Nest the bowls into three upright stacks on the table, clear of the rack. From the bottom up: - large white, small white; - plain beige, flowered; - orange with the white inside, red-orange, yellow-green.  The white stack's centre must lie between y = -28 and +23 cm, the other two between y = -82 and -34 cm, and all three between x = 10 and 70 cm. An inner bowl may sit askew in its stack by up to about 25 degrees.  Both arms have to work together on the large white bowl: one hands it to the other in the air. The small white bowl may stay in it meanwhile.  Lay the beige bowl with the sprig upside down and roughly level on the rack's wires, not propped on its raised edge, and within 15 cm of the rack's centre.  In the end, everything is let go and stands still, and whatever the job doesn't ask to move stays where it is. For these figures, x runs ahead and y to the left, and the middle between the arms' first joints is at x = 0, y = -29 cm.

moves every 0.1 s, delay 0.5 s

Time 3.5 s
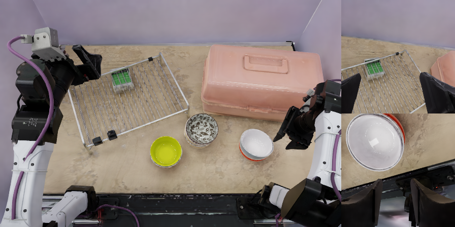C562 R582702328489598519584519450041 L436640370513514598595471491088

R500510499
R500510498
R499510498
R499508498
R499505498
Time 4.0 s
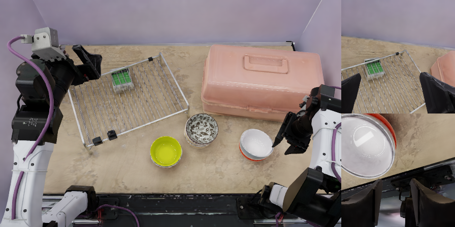C562 R583709327490599512584515448041 L436640370513514598595471491088

R499502498
R498502497
R498502496
R498502495497501501500
R498501496
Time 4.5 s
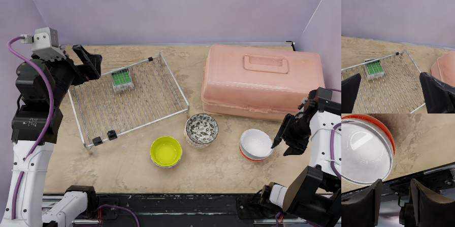C562 R584713327490599512584514448041 L436640370513514598595471491088

R498500496
R498500496
R498500497
R498500497
R499500498
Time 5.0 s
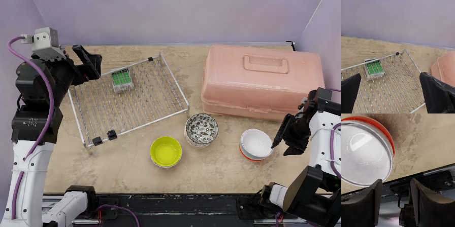C562 R584713328491599512584514448041 L436640370513514598595471491088

hold
hold
hold
hold
R495510504499499500500
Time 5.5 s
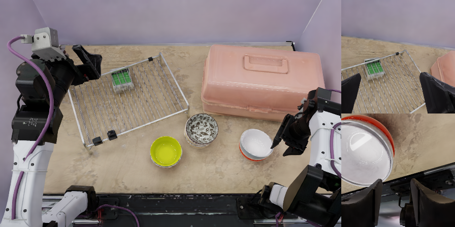C562 R583713327490599511584514447041 L436640370513514598595471491088

R489520507
R489529508
R493533510
R500527512503502498500
R501522513504502498500
R502514513505501498500
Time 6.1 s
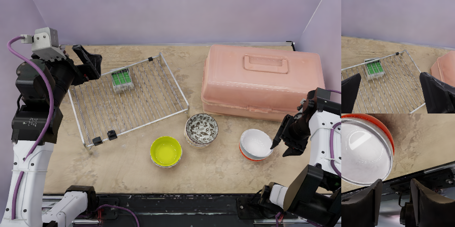C562 R582714327490599509584513447041 L436640370513514598595471491088

R502510512505501498500
R503506510504501498500
R502504508503500499500
R502502506
R502501505
